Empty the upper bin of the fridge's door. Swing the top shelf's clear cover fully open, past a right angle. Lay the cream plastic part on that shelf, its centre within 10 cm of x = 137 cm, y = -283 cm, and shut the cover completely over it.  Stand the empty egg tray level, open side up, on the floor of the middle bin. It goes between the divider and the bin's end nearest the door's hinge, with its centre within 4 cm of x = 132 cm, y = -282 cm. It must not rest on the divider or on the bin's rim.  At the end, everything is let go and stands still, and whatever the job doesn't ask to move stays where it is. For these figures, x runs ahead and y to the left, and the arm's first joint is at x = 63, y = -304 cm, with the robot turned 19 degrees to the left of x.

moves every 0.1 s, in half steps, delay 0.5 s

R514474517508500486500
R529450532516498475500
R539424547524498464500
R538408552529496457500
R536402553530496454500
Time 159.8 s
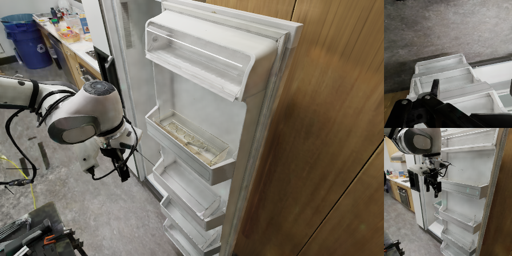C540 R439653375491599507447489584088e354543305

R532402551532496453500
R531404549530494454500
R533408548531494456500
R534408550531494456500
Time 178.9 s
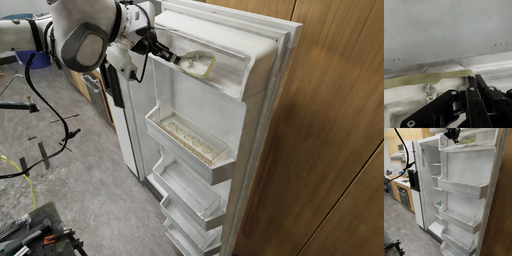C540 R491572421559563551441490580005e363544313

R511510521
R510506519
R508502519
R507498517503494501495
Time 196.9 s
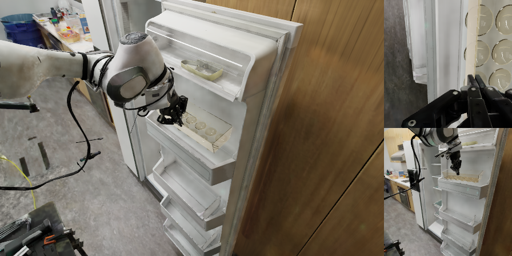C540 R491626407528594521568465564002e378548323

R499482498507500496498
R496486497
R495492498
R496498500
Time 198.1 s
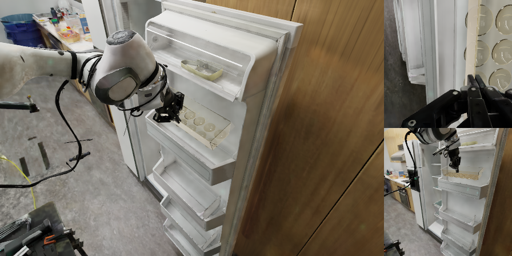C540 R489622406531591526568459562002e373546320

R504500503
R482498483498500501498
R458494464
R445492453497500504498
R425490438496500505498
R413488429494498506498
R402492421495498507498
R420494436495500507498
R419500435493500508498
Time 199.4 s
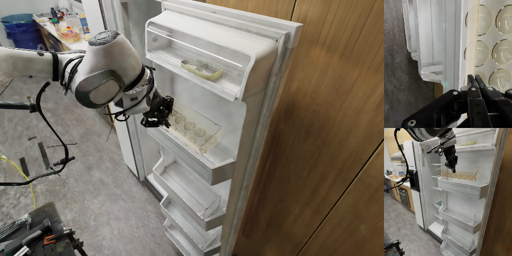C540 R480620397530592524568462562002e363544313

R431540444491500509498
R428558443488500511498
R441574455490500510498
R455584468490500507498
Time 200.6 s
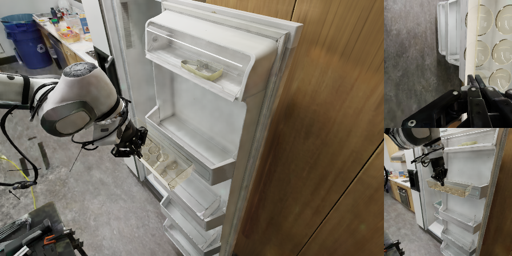C540 R457639380518597516572476565002e350543305

R499590507496502500498
R498572505
R498576505497502499498
R500580509
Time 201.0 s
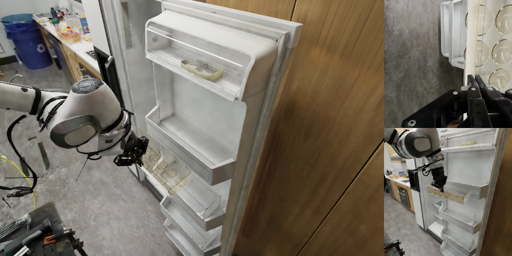C540 R456651381517597515572478566002e355543308

R499592507500502496498
R497574506
R498578508502502495498
R501580511503502494498
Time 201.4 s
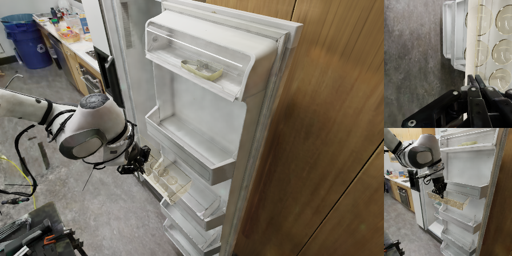C540 R456661381516598514572478566002e360543311

R502590512505502493498
R499574510504502495498
R506576519506502494498
R516576530507502492498
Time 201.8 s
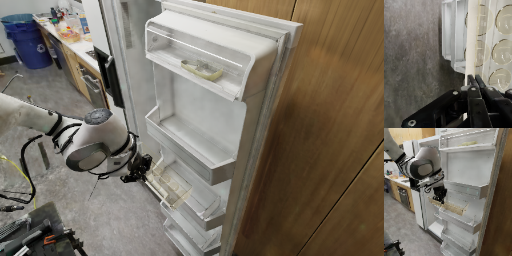C540 R456674382518597515571477566002e367545316

R525582539509502491498
R518566533506500494498
R534558545508500493498
R550548559511502492498
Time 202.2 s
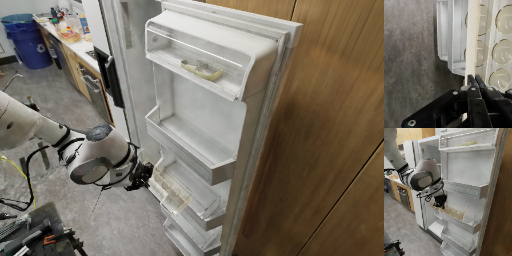C540 R457685382522596518570472565002e375547322

R563544570512500489498
R549538560510500493498
R551534565510500493498
R557528571511500492498
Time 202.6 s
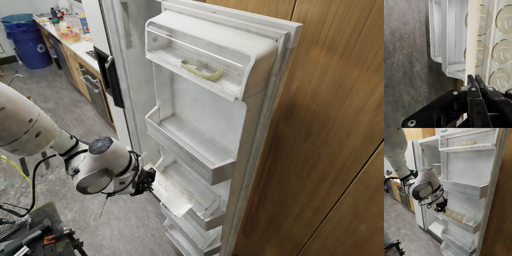C540 R460695385526594521569466564002e384552328

R566524580513500491498
R554520566511500494498
R555524568511502494498
R558526573512500493498
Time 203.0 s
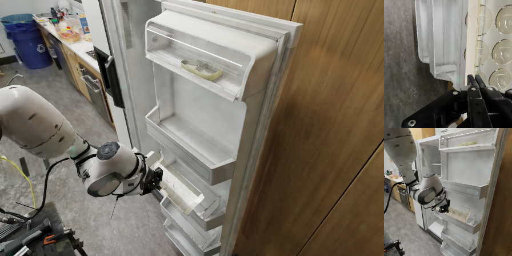C540 R467699391531592525567460563002e391558333

R564528579512500493498
R557550576508500498498
R551570568504500503498
R537586555498502508498
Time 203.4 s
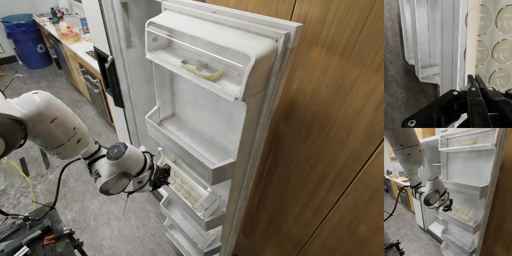C540 R475702398536589529565454561002e397564338

R525590541493502513498
R516578530492502514498
R513564525492502514498
R510552519493502513498
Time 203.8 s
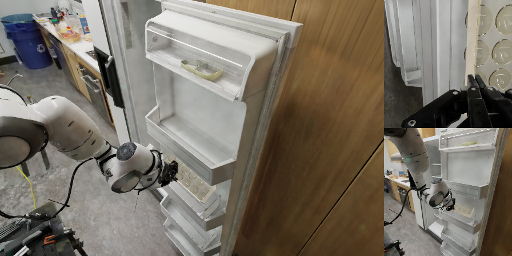C540 R484706407539586532563450559002e403571342

R510544518494502510498
R506536515496502509498
R505534513496502509498
R502530512496502509498
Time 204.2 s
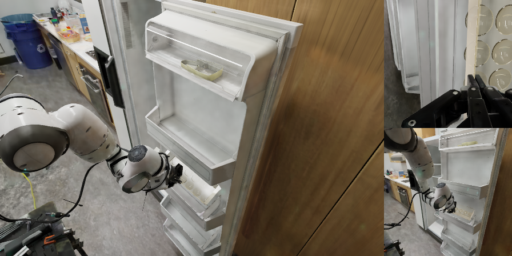C540 R487717411536589529564454561002e408580347

R501530511496502509498
R501528511496502509498
R499528510496502509498
R499522510497502506498
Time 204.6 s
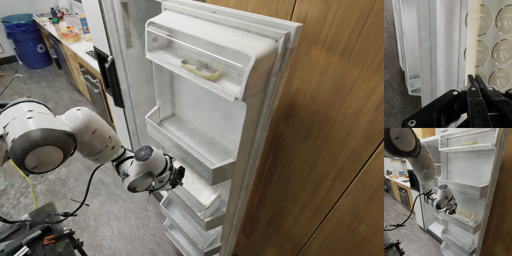C540 R489723412533591527566458562002e410585350

R498516508498502505498
R498512508498502505498
R497508506498502505498
R497508506498502505498
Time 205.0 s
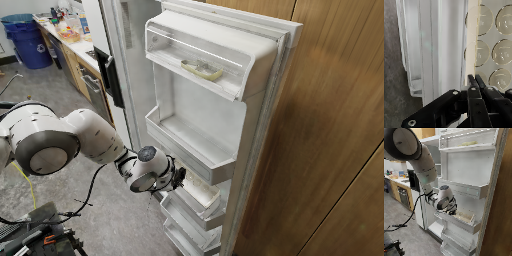C540 R489726412531592525567460563002e410587351

R497508506498502505498
R497506506
R498506505
R497504504
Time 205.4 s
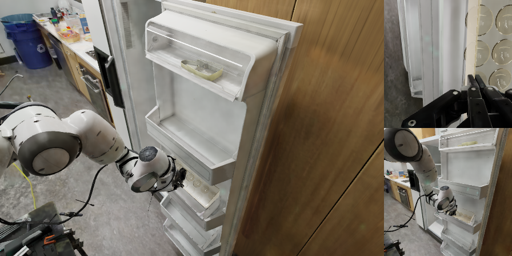C540 R489727413530592525567461564002e411588351

hold
hold
hold
hold
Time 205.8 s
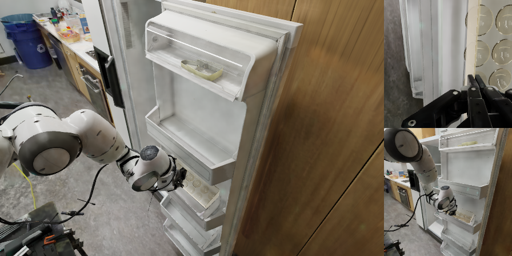C540 R489728413529593524567463564002e411589351

hold
R500496500500500500514
R499494498500500500512
R496478497504500498511
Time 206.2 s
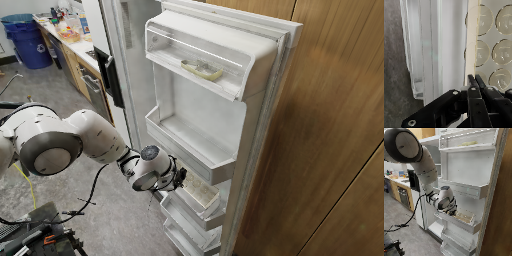C540 R489728413528593524568463563002e411589352

R491464491506500494500
R482444484510500490500
R474426478513500486500
R458408464516500487500
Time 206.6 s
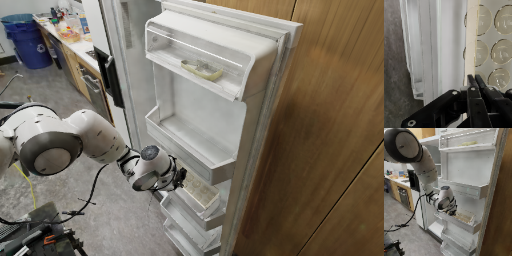C540 R489728414529593524568463563008e411589352

R446396454516500487500
R428390439511498492500
R417390427506498494500
R415402428503496496500
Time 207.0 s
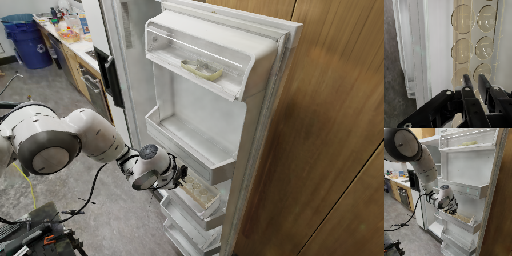C540 R491724415533591526567458562014e410587351

R418414433
R430432442501494497540
R442448452499494498540
R458466464499494498540
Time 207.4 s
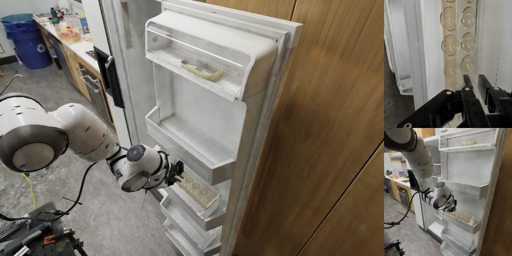C540 R488712411539586533565449557014e407578346

R470478473499494498540
R476486481499494498535
R480490484499494498526
R481492485499494498516
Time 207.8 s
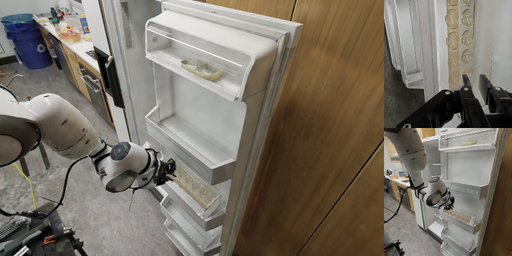C540 R480700405540585534565448556021e400567339

R482492487499494498507
R486490487498494496500
R491492491
R495494496
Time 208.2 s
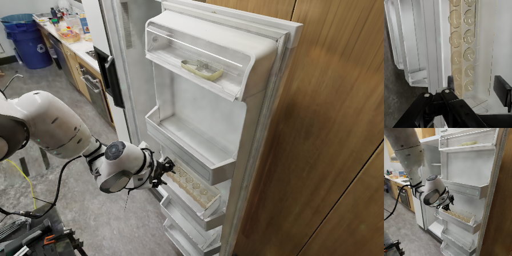C540 R477698402540585534565448556058e398564337

hold
hold
hold
R504502503
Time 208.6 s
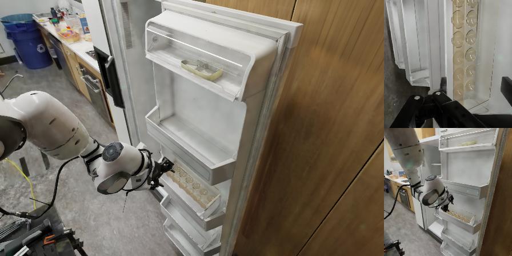C540 R476697401540585534563448557070e398563336

R504502503
R504502503
R504502503
R504502503
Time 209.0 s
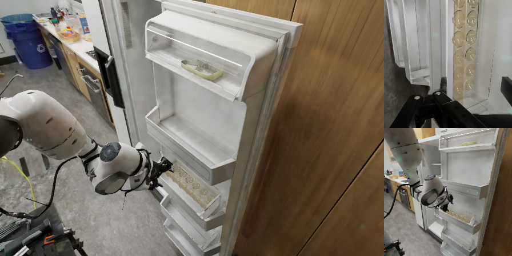C540 R475697401540585534562448558070e397562335

R504502503
R504502503
R504502503
R504502503
R504502503
R503504501
R503504501
R501504502
R501504502
R501504502
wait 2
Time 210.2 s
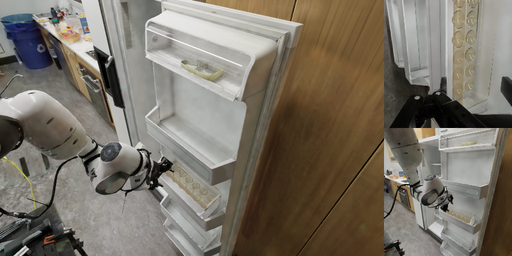C540 R475697401540585534562448558070e397562335

done
